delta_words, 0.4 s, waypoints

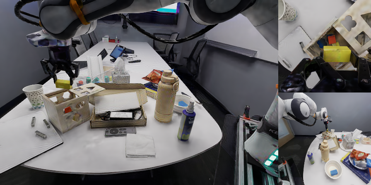R -318 243 555, -14 98 12, 99 13 11, 58. Camera 443, 2 45 89, 100 -5 0

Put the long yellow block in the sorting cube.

R left 13 down 47 away 10 tipnear 6 ccw 1 tipleft 2 close 40
